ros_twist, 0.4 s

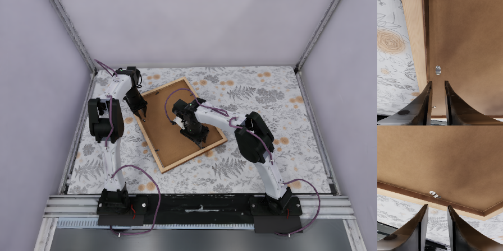R 266 -14 44, -1 -1 -100, 82 -58 0, 26. L 411 267 44, 0 0 -100, 53 -85 0, 15. Camera -158 19 959, 49 2 -87, 1 -100 -2

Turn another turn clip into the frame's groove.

right_twist: {linear: {x: 0.001, y: -0.002, z: -0.030}, angular: {x: 0.00, y: 0.00, z: 0.01}}
right_gripper: {position: 0.026}
left_twist: {linear: {x: -0.001, y: 0.000, z: -0.031}, angular: {x: 0.00, y: 0.01, z: -0.01}}
left_gripper: {position: 0.015}
